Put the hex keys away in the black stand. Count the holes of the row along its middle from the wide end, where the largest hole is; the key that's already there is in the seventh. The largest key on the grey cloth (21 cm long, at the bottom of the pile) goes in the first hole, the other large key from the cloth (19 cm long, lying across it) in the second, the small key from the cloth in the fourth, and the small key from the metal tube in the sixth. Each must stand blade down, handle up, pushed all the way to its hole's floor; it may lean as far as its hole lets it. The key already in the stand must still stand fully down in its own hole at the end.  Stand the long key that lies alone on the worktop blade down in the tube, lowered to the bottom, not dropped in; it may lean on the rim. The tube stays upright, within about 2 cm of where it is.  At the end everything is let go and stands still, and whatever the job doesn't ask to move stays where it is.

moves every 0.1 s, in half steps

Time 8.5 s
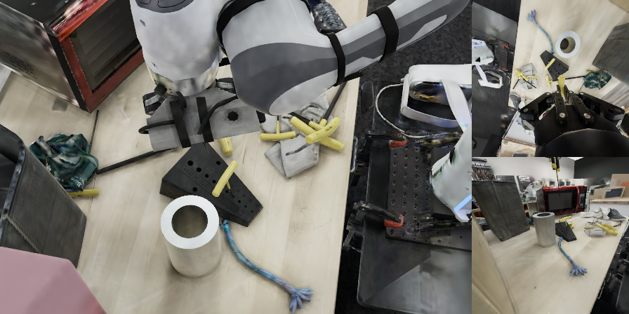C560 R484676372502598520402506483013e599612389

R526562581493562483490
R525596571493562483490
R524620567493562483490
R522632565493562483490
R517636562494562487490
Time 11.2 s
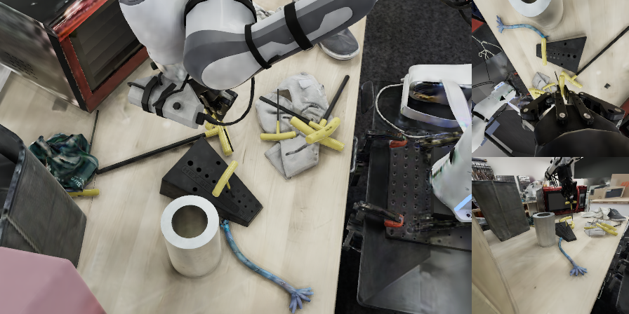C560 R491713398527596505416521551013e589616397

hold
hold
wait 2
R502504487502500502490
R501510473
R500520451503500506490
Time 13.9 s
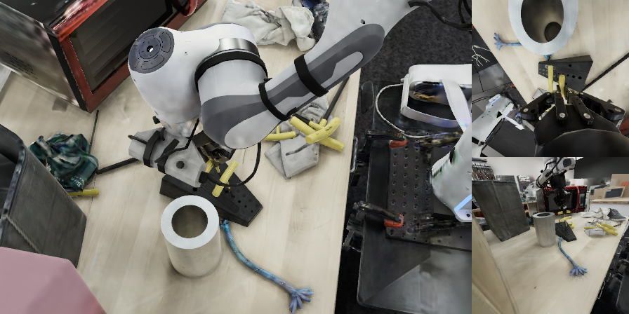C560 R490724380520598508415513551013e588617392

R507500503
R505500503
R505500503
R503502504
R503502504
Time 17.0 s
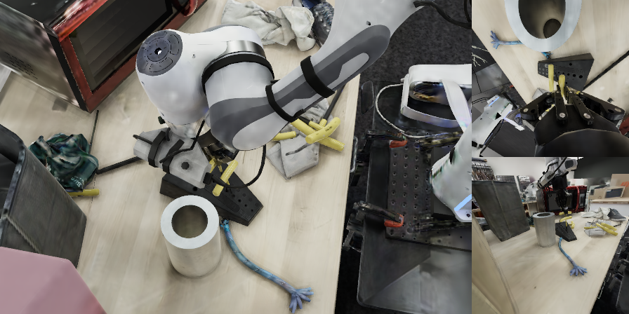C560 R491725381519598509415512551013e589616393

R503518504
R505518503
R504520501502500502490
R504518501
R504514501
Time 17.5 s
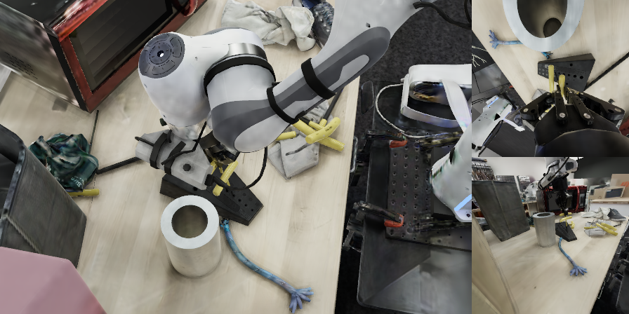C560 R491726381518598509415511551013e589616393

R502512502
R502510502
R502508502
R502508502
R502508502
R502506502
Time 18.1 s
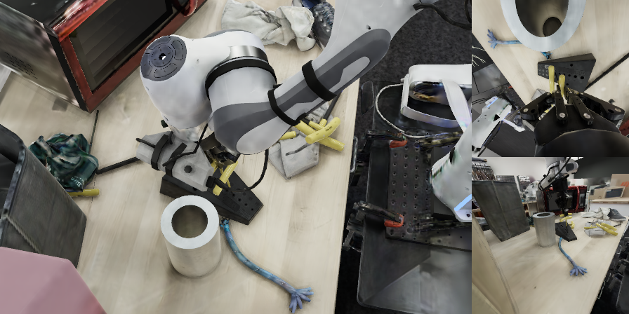C560 R491727381518598509415511551013e589616392

hold
hold
hold
hold
hold
hold
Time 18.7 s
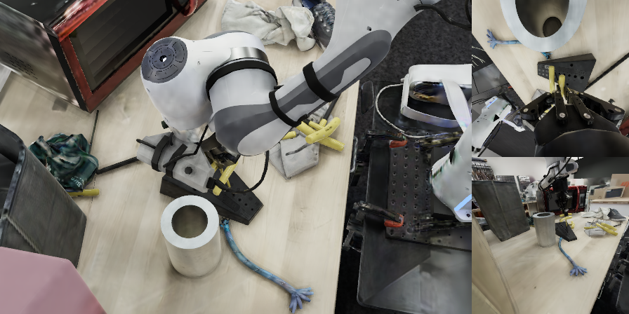C560 R491727381518598510415510551013e590616392

R504508497503500504490
R507512495505500507490
R509516492508500509490
R510522490508500509490
R509524492505500505490
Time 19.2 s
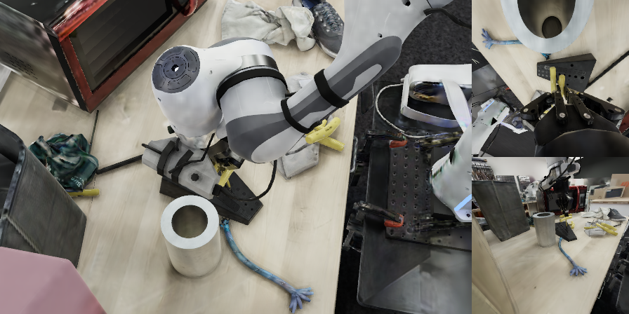C560 R492728380513598513415505552013e592615391

R507524495
R506524497
R504526497
R504526497
R504524497
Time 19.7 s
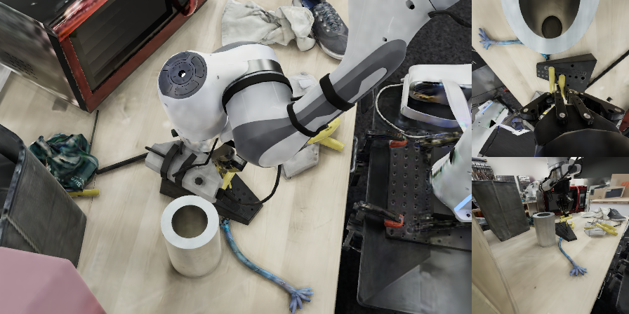C560 R493729380512598514414503552013e592615391

R504524497
R502522498
R502522498
R502522498
R502520498
R502520498
R502520498
R502520498
R502520498
R502520498
R502520498
R502520498
R502520498
R502522498
R502522498
R502524498
R502526498
R502526498
R502526498
R502526498
R502526498
R504526497
R504526497
R504526497
R504526497
R504526497
R504526497
R504526497
R504526497
R504526497
R504526497498500498514
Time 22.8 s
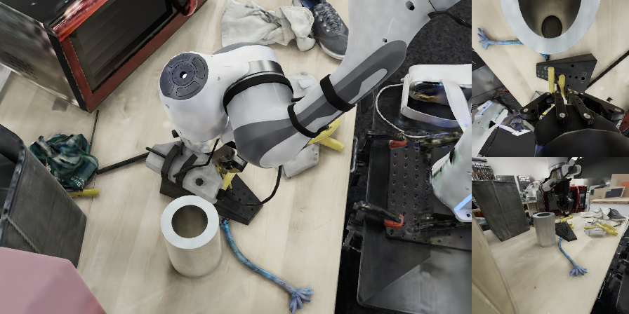C560 R493730380512598514414503552013e592615391

R504526497498500498508
R504526497498500498507
R499514496
R493500495
R489490496
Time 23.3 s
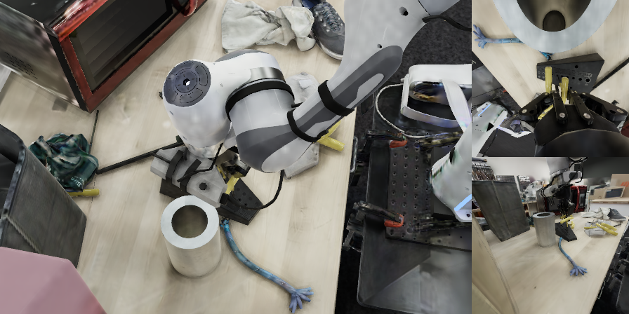C560 R494735380513598514414504552020e591615391

R489488496
R491488495
R495492497
R500496498
R501484496
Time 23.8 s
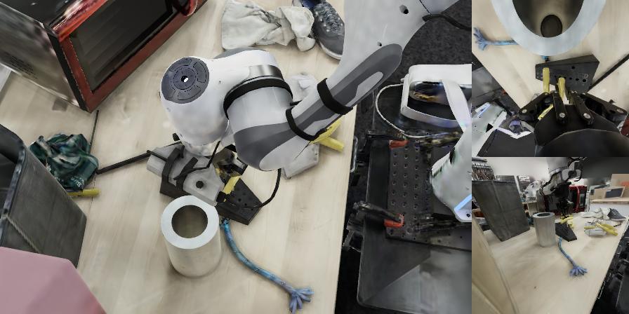C560 R492733380511598513414503552020e591615391

R501470494
R498444490
R498422488
R501390492500508500500
R503366495502516502500
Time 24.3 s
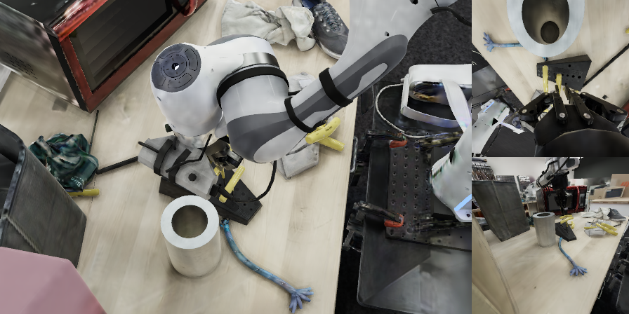C560 R491722379511598514415502553020e593614391

R510380535503528504500
R515402573503538506500
R521440616503546508500
R525466642503550508500
R540496637503552508506
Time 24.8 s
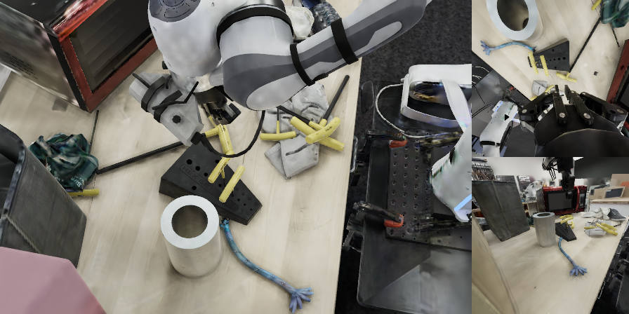C560 R491706396510598516431495572021e601612393

R558514622505554507506
R584540585506552509500
R600558558508552513500
R623578529509552515500
R641590514509552515500
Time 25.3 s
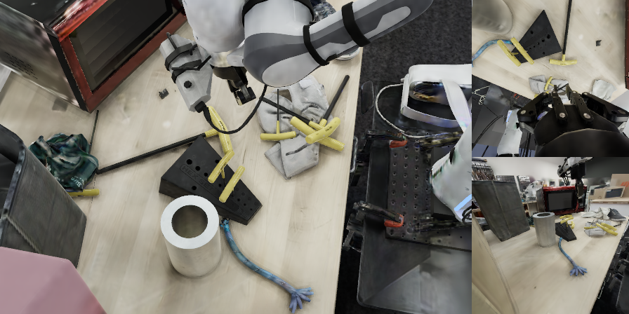C560 R503715410512598515460491591026e608610394

R646600509511550516500
R643606507511548516500
R615610508511544514500e554510354
R600626513510542512500e519520340
R585626522512538510500e497524354
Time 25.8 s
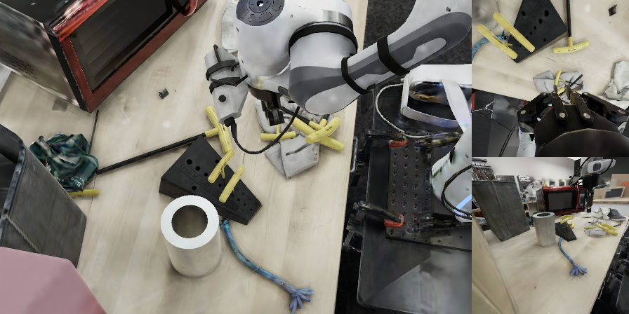C560 R518727407508599514480488597026e618608385

R574622528513534506500e481528369
R563598534513526504500e480524398
R547566534513518502500e485520426
R530532529511510502500
R514510522507504503500
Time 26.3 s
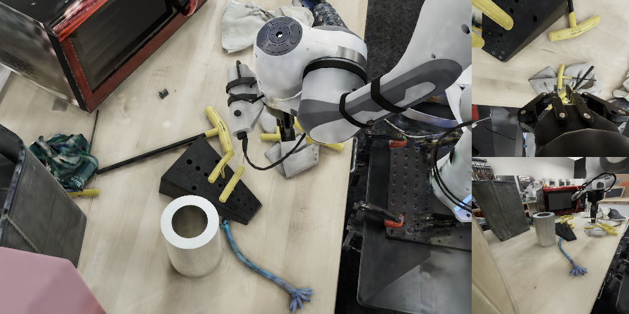C560 R526741409510598517492484598026e615611373

R507504515505502503500
R504504511
R506506511
R506504509
R505502507
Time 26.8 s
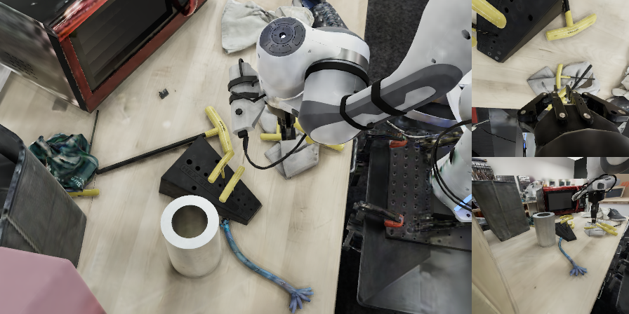C560 R526741411509598518493483598026e615611371

R503500504
R500500502
hold
hold
hold
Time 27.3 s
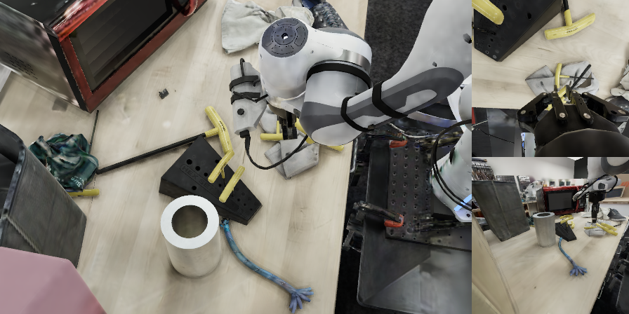C560 R526741411508598519493482598026e616612370

hold
R500518498
R504538499498500498500
R506550501e461504511
R506556501e455504512
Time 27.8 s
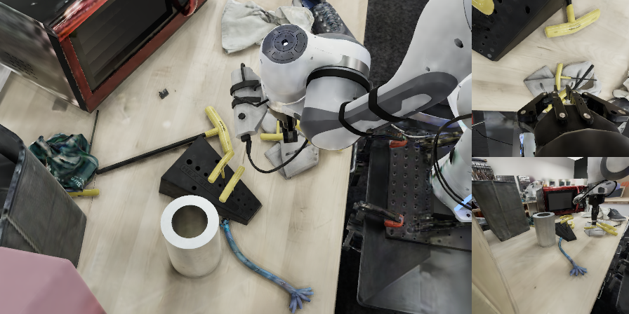C560 R527745412509598519492481598026e613612370

R504548501
R502540500
R499530496e471508495
R497526494e475512484
R497516496
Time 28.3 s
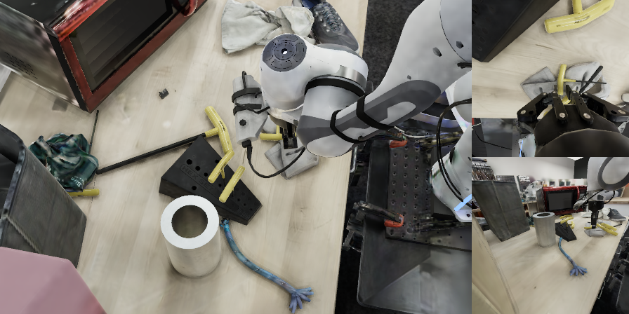C560 R528752412509598518493483598026e607613369

R500508498
R500504498
R500504498
R502504498
R502504498
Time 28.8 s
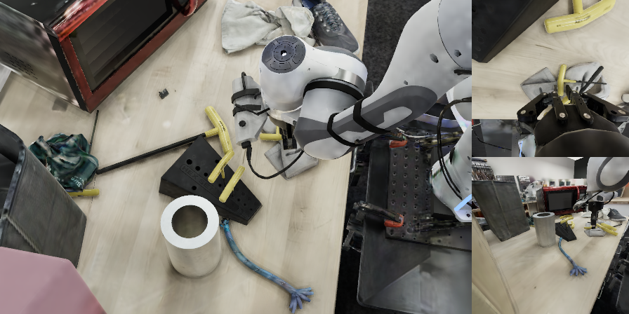C560 R527752413509598518492482598026e607614367

R502504498500500498474
R502504498500500498474
R501506496498500498478
R505506491498500498486
R505506491498500498487
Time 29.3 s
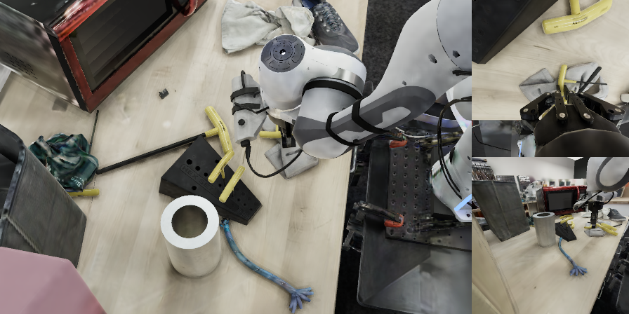C560 R527752413509598519493482598013e607615366

R505506491498500498487
R505506491
R505506491
R505506491
R505506491
R505506491
R505506491
R505506491
R505506491
R505506491
R505506491
R505506491
R505506491
R505506491
R505506491
R505506491
R505506491
R505506491
R505506491
R505506491
R505506491
R505506491
R505492491
R505478491
R502448489496500499490e539508455
R502424486493500497490e552516436
R489402470481498497490
R471386452469498499490
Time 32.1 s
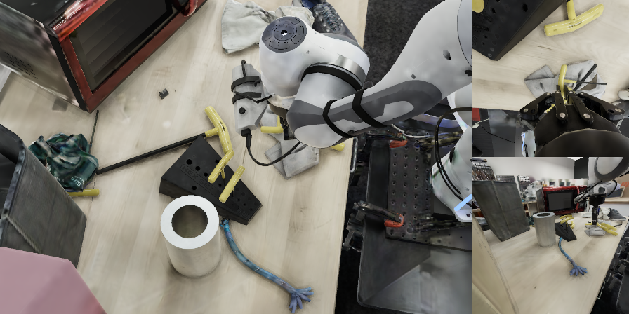C560 R527743412509599513493488599013e612615363

R458380434453498500490
R454382425441498498490e513478551
R451384419435498497490e497474576
R451386417431498498490
R449386416429498498490
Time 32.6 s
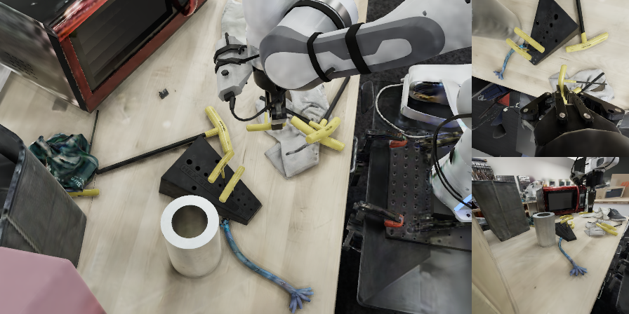C560 R519723400507598481492519598013e615613367

R450386413426498497490
R450386411424498497490
R448388412424498495490
R448390412426496495490
R446394414426496495490
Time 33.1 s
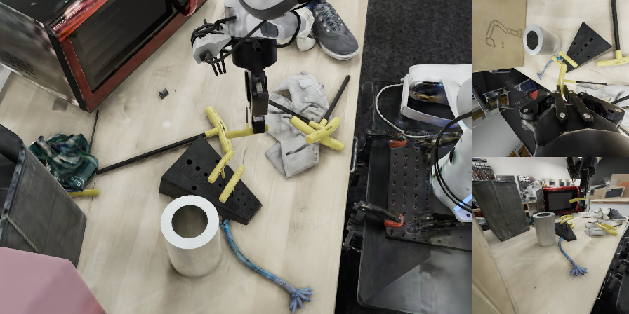C560 R509705384506582443490557582013e611610385

R446396412426496495490
R444400412426496493490
R441404407425496491490
R440408403425496491490
R438412401427496489490
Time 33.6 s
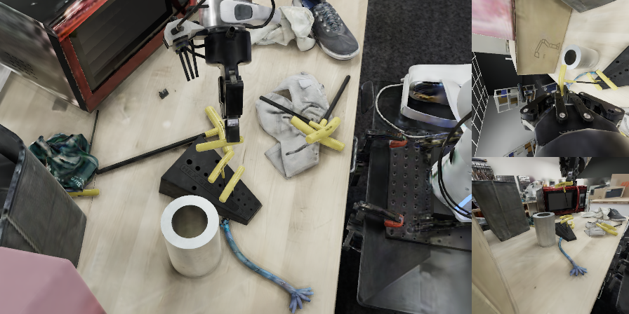C560 R497689367504552415487585551013e604612405

R438416401427494489490
R439428407429494488490e415566617
R436442412431494488490e407576606
R448490436439494488490
R462532458450494491490
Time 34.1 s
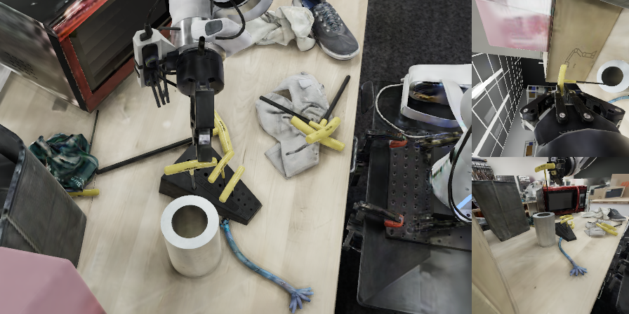C560 R488678351507514401487598514013e593620422

R474550478460494493490
R482548489468496493490
R485532495481496493490
R489518496489496494490
R493510493497496494490
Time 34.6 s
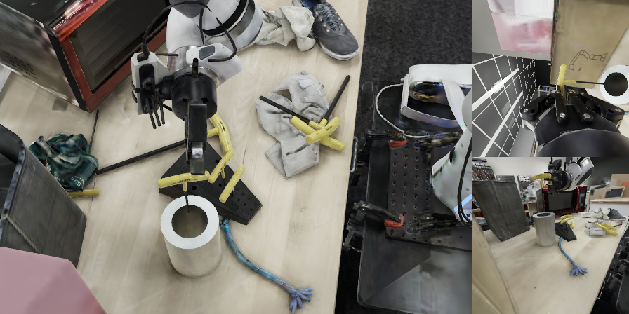C560 R485684350507498400488599497013e585630432

R497508492501496496490
R499508492501494496490
R501510492503494495490
R501510494501496496490
R504508497501496496490
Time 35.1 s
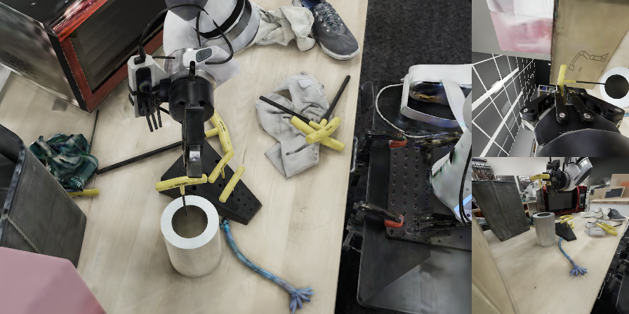C560 R484684348508498400488599497013e584630432

R505506503501496496490
R503502506
R505500505
R505500503
R504500501
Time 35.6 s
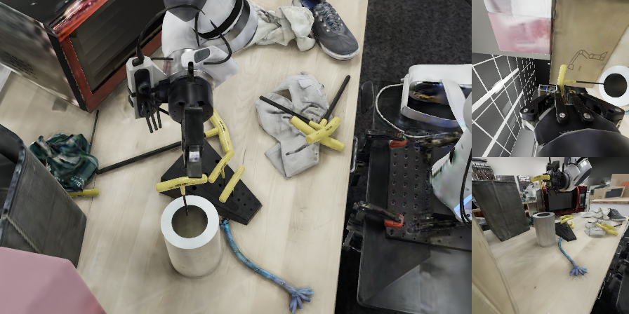C560 R484685349509498400490599497013e583631432

hold
hold
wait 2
R500520500497500496490
R500542500495500495490
R498564502495500495490
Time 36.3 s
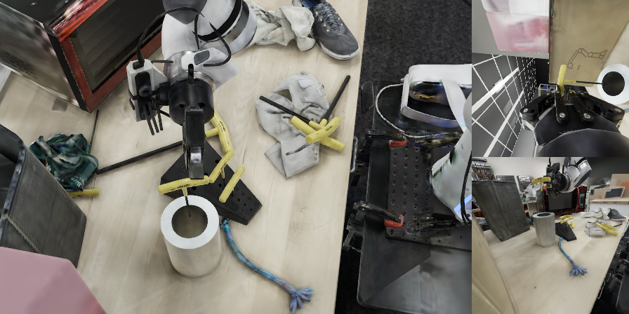C560 R485687349510498401492600497013e582633433

R497578505493500495490
R494588509493502497490
R488590514
R484588515497504505490
R482584515499504506490
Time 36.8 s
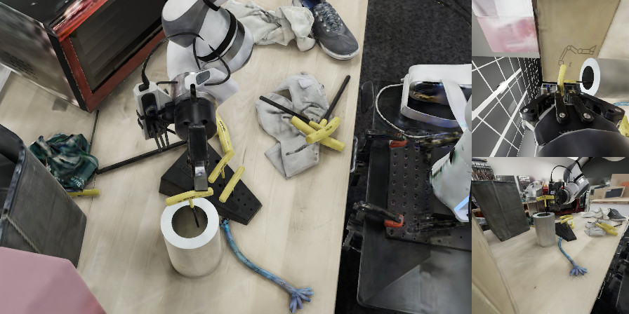C560 R486703352511494401497600494013e577641437

R483568509499504506490e470536505
R484556503499504506490e475526498
R487534496501502508490
R491516494501502508490
R493504495501502508490
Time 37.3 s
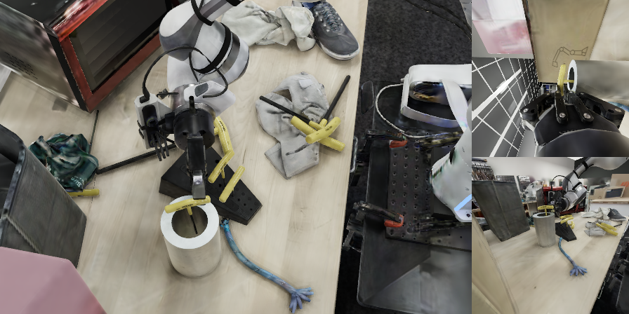C560 R484711352510494401497600493013e573646438

R496500499501502508490
R498502500501502508490
R498502500501502506490
R500502500501502506490
hold
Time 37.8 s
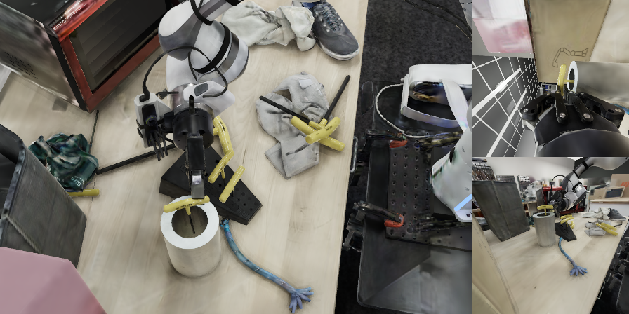C560 R484711353510494401494600493013e573646438

hold
hold
hold
R500498498502502500514
R500494498502502500514
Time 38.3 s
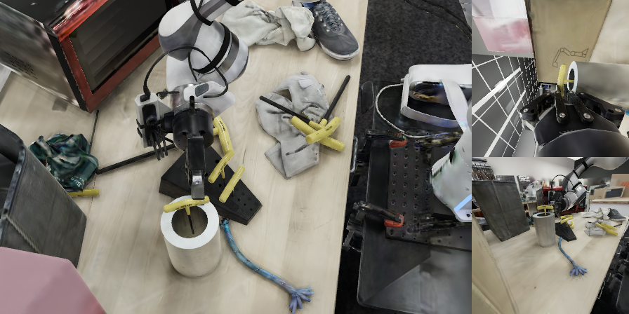C560 R484711353510494401493600493017e573646438

R498496514502502500514
R497496529502502498506
R499498551
R500496569502500498500
R529484550516496497500
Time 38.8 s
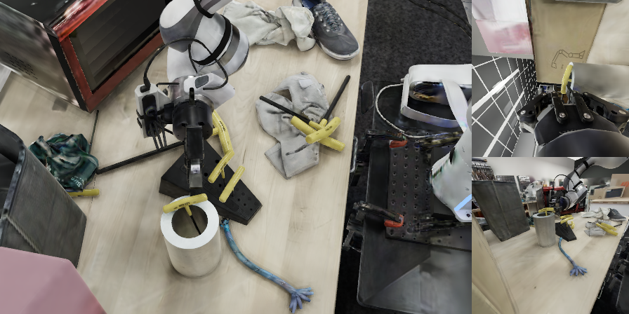C560 R483712358508497400492600496027e575643437

R556470521530494499500
R592454478548490498500
R620444444562488495500
R635446427574490495500
R643456424582492496500e657330273
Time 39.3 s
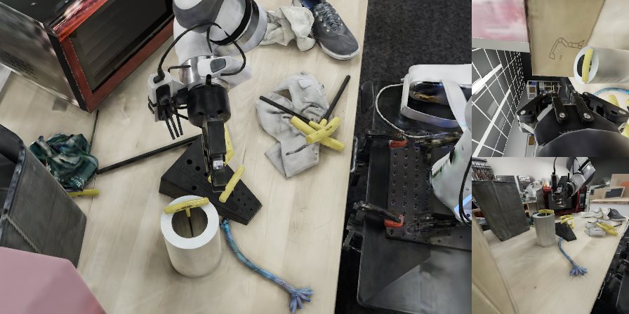C560 R495701353515520403489598519027e587626424

R629468437584496495500
R609474448585500497500
R575476466581502500500
R550476475579502498500
R517484493575500497500
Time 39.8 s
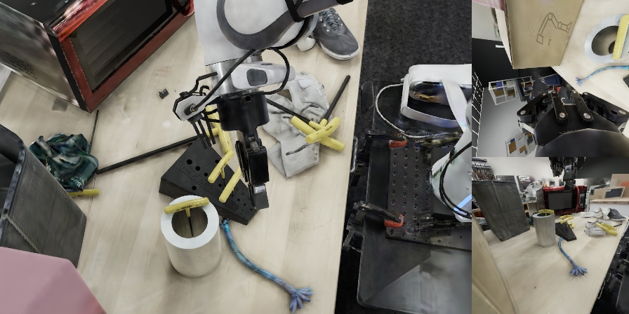C560 R510694342518564425485577562027e609609391

R489492508572500495500
R441494523568500496500
R410494532554494507500
R417492523529494503500
R439496509507496495500
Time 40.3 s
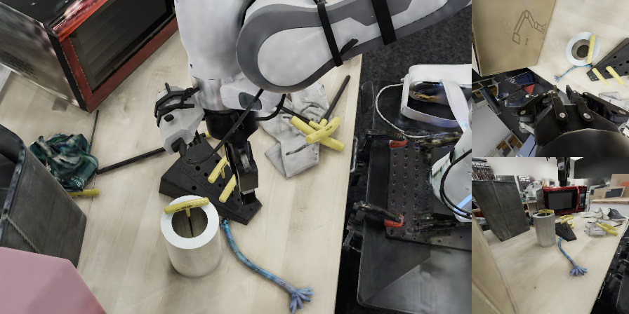C560 R504692345515589458478545587027e611609386

R460506503500502488500e432514528
R473516499501504484500e441516500
R485518495505506483500e453514474
R492516491511510484500e465514449
R452514506534508484500e439534383
